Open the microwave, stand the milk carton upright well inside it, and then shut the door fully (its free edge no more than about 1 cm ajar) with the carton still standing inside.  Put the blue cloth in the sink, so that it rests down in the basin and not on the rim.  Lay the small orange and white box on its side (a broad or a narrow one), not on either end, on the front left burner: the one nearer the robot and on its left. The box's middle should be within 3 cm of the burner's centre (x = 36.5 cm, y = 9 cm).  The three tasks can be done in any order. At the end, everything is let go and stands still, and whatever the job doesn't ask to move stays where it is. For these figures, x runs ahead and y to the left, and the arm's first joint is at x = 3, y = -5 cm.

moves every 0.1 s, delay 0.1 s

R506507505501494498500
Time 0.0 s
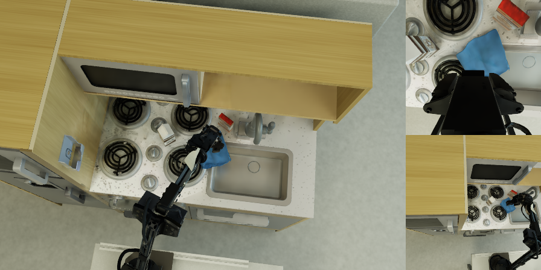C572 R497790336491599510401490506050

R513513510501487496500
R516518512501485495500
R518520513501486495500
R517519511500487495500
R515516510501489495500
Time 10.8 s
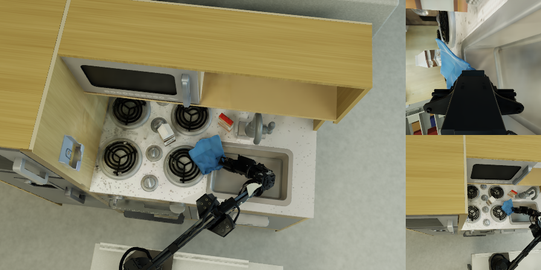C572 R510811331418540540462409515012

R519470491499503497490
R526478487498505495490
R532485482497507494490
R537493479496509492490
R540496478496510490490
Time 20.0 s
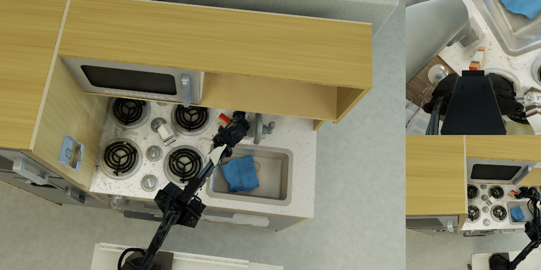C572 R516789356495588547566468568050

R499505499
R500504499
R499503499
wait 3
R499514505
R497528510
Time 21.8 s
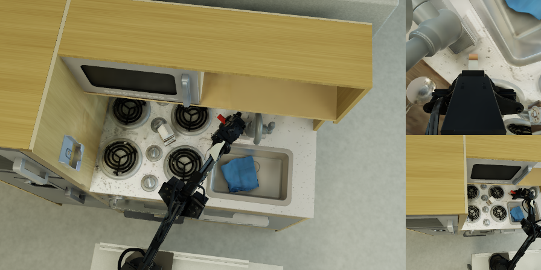C572 R515801360494590544566471569016

R493474490
R491463489
R491457490
R494469495
R497485498
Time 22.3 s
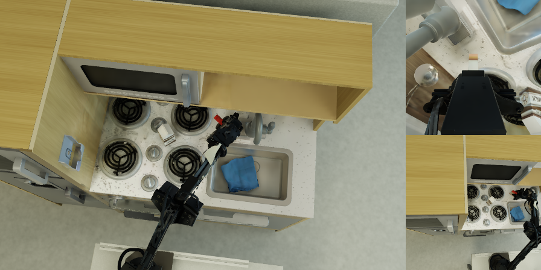C572 R511789356495589546566469569016

R498495498
R498497498
R499497499
R499497499
R499497499
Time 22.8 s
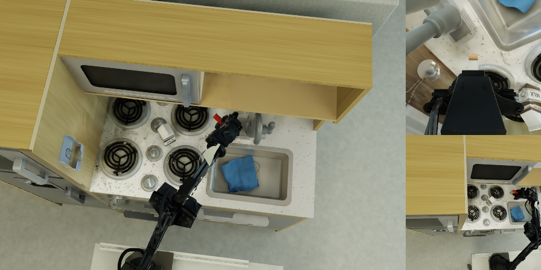C572 R511789356494589545566469569016

R499498499
hold
hold
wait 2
R492502488501496494490
R483503476503492488490
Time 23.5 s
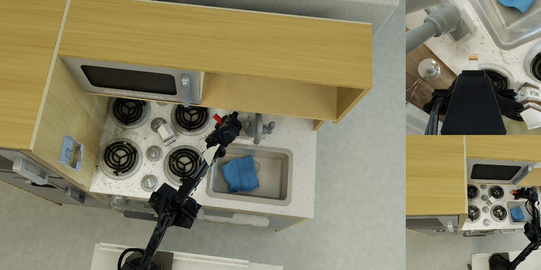C572 R510790353495590544565470569016

R486498482504492490490
R487493483505491489490
R486498478505490485490
R483499475504489484490
R483497478505488483490
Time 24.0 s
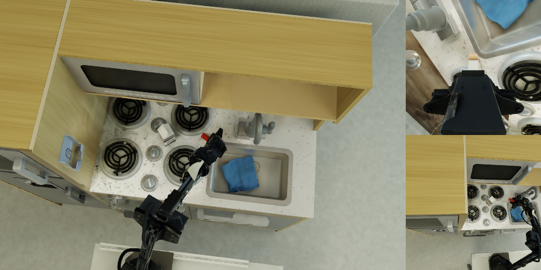C572 R502791342506588548546455577016

R483497480505488484490
R484497482504488484490
R484498485503489484490
R484499486503488483490
R482500488502487484490
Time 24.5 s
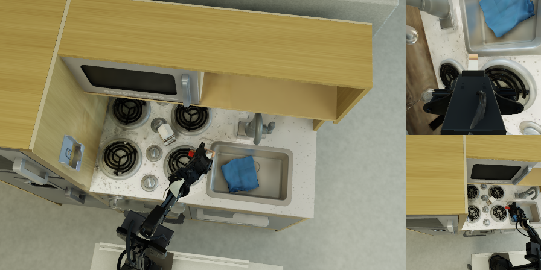C572 R493792330520581555510442581016

R481500490502487485490
R480500493502485485490
R479501494502484485490
R479501495502485485490
R479501495502486486490
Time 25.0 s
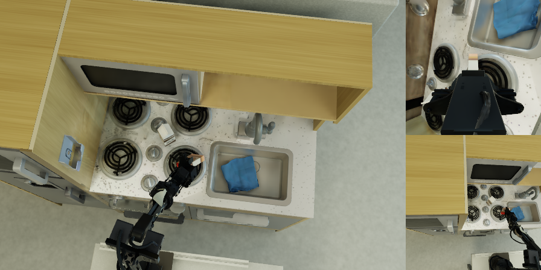C572 R485793325527574562476443579016

R477501498501484486490
R475501500501483486490
R475501501502484486490
R474503500501484486490
R473504501500484487490
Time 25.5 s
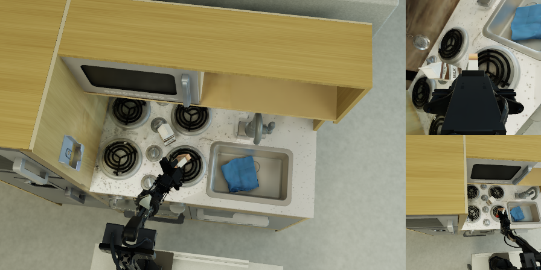C572 R474793324527566571444451567016

R472505501500483487490
R471506501501483487490
R470506502502483486490
R469506502502483486490
R469507502501483487490
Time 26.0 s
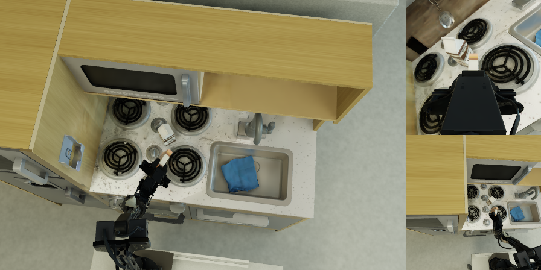C572 R462794325521557579419465547016

R469505502502483487490
R469505502503483486490
R468504502505484486490
R466504502506484487490
R464503502506484487490
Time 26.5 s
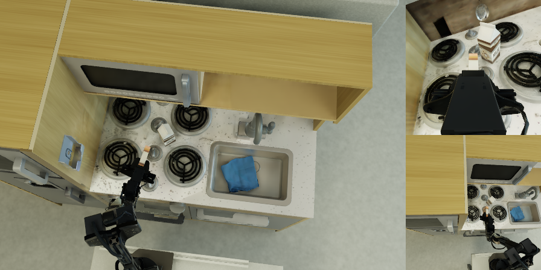C572 R448795326511548587404483521016

R464502502506484487490
R464502503507484488490
R466502504508485488490
R477514502505490492490
R487524501502495495490
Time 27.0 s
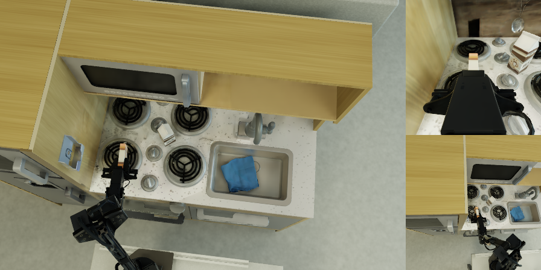C572 R435795328500538593400499500016

R495523499500497496490
R498516499
R499507501501500499518
R499503502501500500518
R499502501500499500514
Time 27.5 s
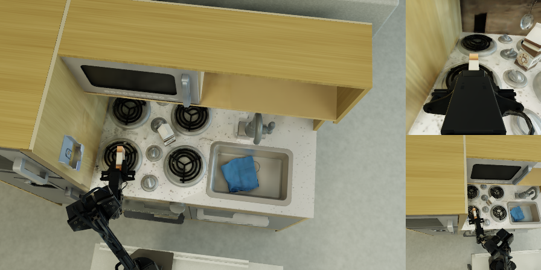C572 R433801328498537593400503496032

R500502501
R500502501
R501502501
R500502500
R501480491501500500507
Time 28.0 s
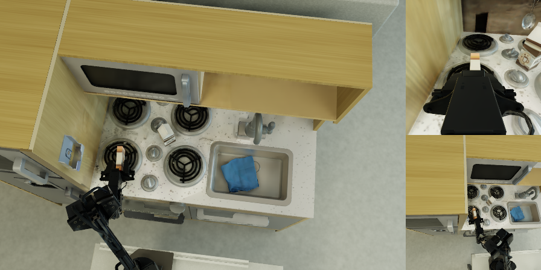C572 R433802328497537593400503496033

R502458482501500500507
R505442486
R507435493503499501500
R507456498504501502500
R503478500504501503500
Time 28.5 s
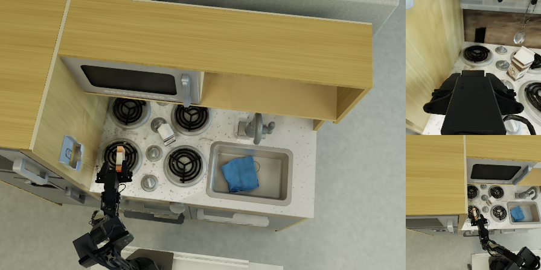C572 R434783323496537593400504494039

R503496499
R504500498
R503500498
R503500498
R502500499
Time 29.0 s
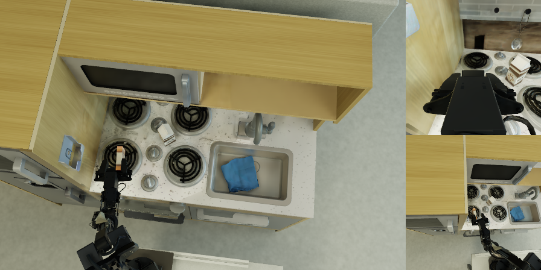C572 R434780323496535594400502495039

hold
hold
hold
hold
R509482507499501505511
R519464514499503510511
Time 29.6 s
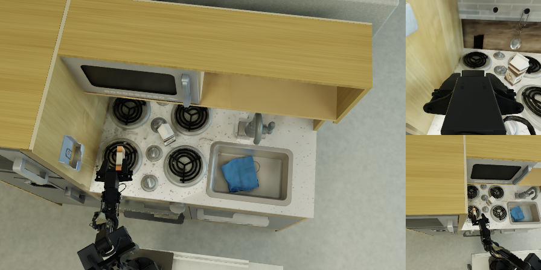C572 R435780323496538592400501495042

R529448519503506511506
R532444521504506509500
R535445520503506506500
R536448519501506505500
R538450518499505502500
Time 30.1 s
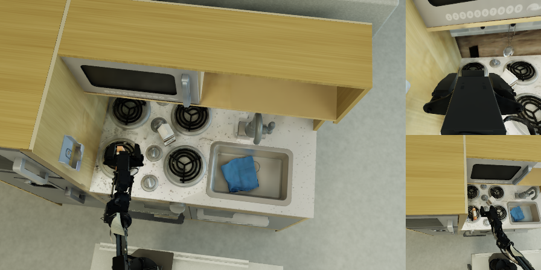C572 R445760330493542590401487498050

R540451517497505501500
R541452516495504499500
R543454515493504497500
R545457512491504495500
R546460511489505495500
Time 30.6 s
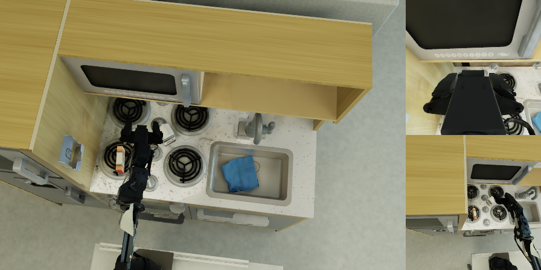C572 R462734337494554584400490499050

R547466511487506495500
R546466511487506496500
R542472516488506496500
R539478521490506497500
R526492523494504499500
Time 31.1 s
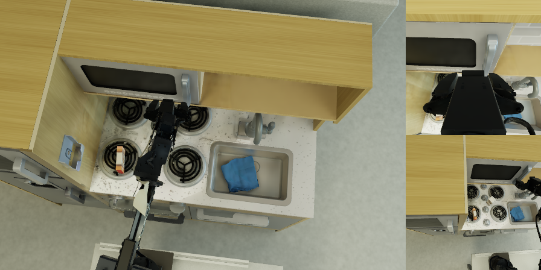C572 R478716341502569573400499503050

R515504522497503500500
R507507518
R505505514
R503504512
R503503511
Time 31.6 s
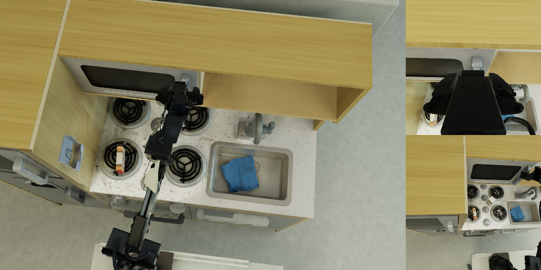C572 R484714349504571570400501506050

R503504511
R503504511
R502504510
R502505508499501501460
R501505505499501501460
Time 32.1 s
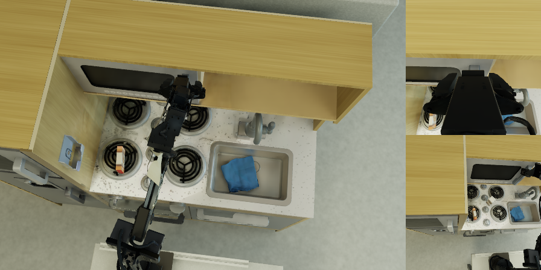C572 R485714352505571570400501506043

R500504503499501501465
R500503503500501500483
R499503503500501500483
R500502503500501501483
R501501502
R501502502
R500502502
hold
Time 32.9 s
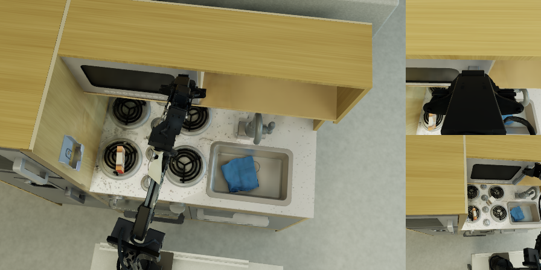C572 R485714352505571570400501507018

R500502501
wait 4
R499501493499503500490
R497501486499506500490
R493499474500510500490
R489498465500513500490
R489497471500510500490
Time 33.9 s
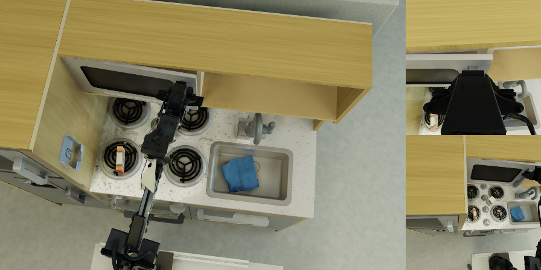C572 R484714346513571569401501517018

R486497472501510500490
R484499467501512500490
R483497468501510500490
R480498469500510501490
R477499467500512501490
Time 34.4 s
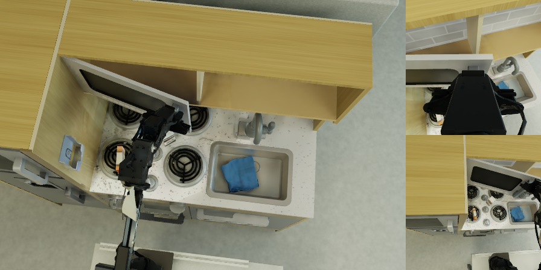C572 R479714333528571565408501538018

R478498470500511501490
R475499471500510501490
R473500469500512501490
R477499478500506501490
R482500486500502501490
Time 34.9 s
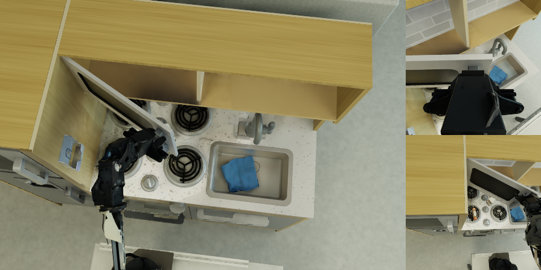C572 R470714319543571555420501560018

R487500486500504500490
R489500490500502500514
R493500495500499501513
R497500497499498500510
R499499496
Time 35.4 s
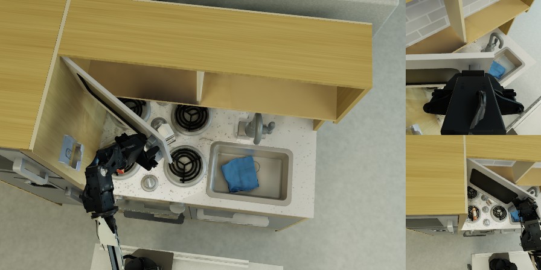C572 R466715316545572553424500564030

R499499496
R499500497
R498478496498494501521
R498457495497491502521
R504453503500490503511
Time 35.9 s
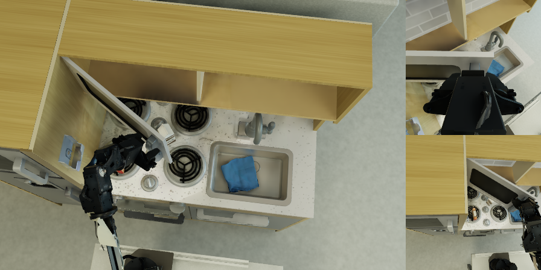C572 R465706314540574555418501558049

R509465512499490502500
R521483522498493501500
R529496528499493500500
R533502527499495499500
R534506526498497500500
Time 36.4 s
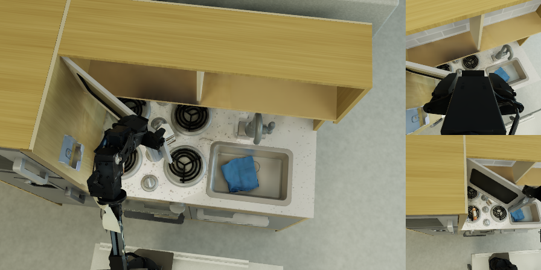C572 R469698322526577559408501540050

R532509526497495502500
R524519517492497503500
R516529507488501504500
R498522489489498504500
R486512476491496503500
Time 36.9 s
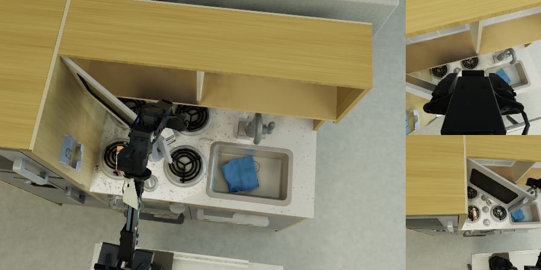C572 R477707329517585549406500533050

R488502481496496501500
R484494477499494501500
R478496472497492501500
R477496472496492501500
R474495473498491501500
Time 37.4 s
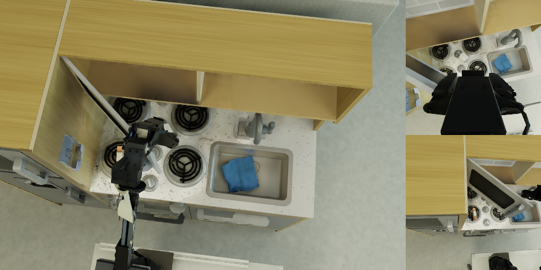C572 R470708318511590542404499527050

R473496475499491500500
R474496476500491500500
R483496484501494500500
R485496487501495500500
R486497488501496500500
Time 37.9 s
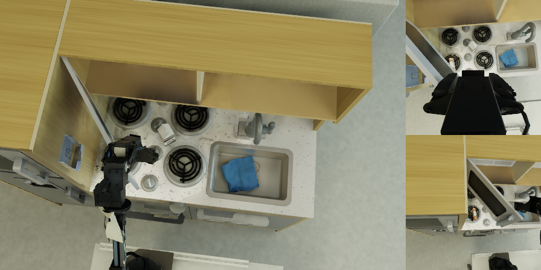C572 R461708310506591542401499515050

R486498488501496500500
R487498489501496500500
R490497490501497500500
R492498492500497500500
R492498492
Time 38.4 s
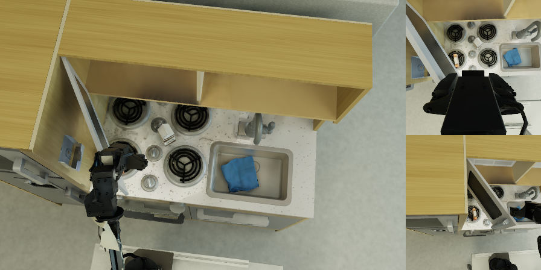C572 R455708307503591542401499510050

R493498492
R493498492501497500500
R494498494
R497498496
R499498496
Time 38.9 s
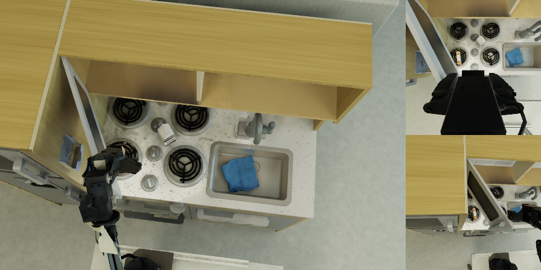C572 R453708305502591542400499508050

R501498497
R501498497
R501498497
R501499498
hold
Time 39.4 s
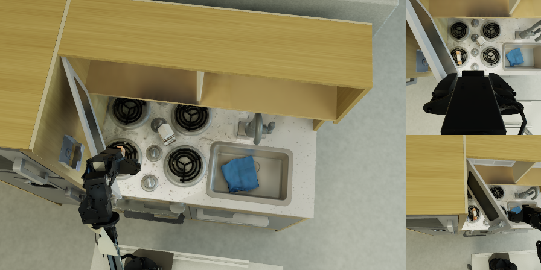C572 R453707304502591542400499508050

hold
hold
R513503506
R526506513502499500500
R530506513
R529516514503501501500
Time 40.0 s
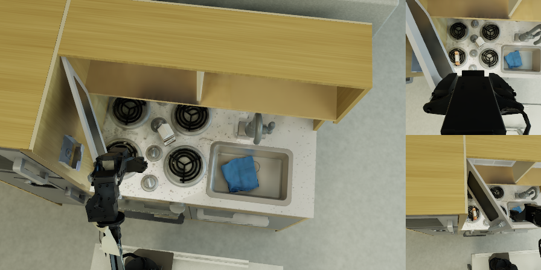C572 R458709306501590543400499505050

R524526516506497502500
R520523512504499501500
R516522509506499501500
R511527511508496502500
R511531510507495502500
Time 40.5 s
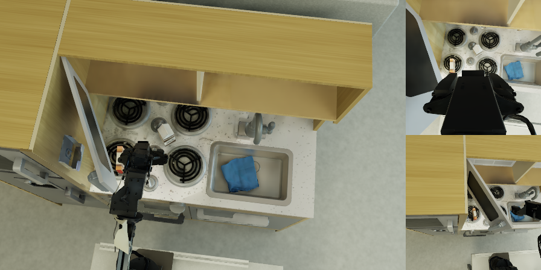C572 R465721313495587550400497496050

R511530510508495501500
R511532511508495501500
R510531510507496502500
R511531511507496502500
R511533512507495502500
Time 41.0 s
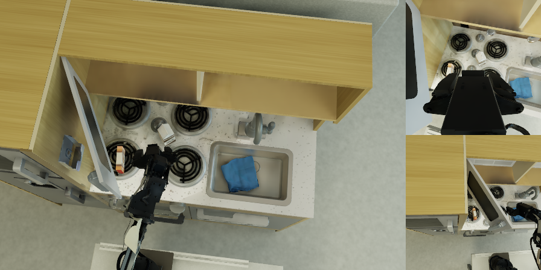C572 R467738318484578561402496480050

R512534511506496502500
R513537512505496502500
R513538513505496502500
R513538512504497503500
R513539512505497503500
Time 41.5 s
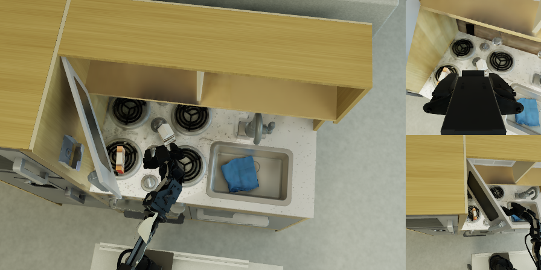C572 R470753324473568568406497466050

R513540512505496502500
R513540511503497502500
R513541511503497503500
R513543510504496503500
R513542509503496503500
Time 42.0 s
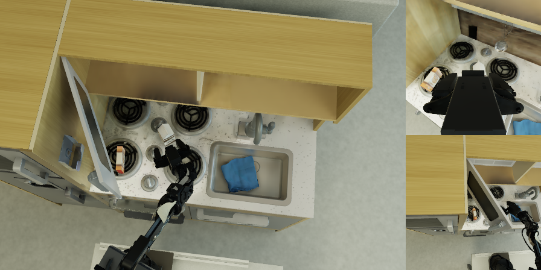C572 R473769331464558573411502455050

R509542510502496504500
R508541512502496503500
R506537511502497503500
R505525507501499503500
R501520508
